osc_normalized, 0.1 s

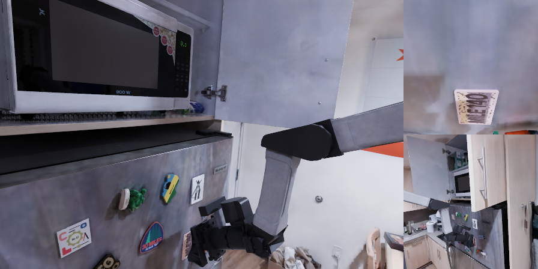R 535 -38 -387, 89 1 -45, 0 -100 -3, 62. Camera 179 420 69, 62 -77 -17, -77 -63 6

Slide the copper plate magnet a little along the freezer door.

[0.010, 0.000, 0.004, 0.000, 0.000, 0.000, -0.68]
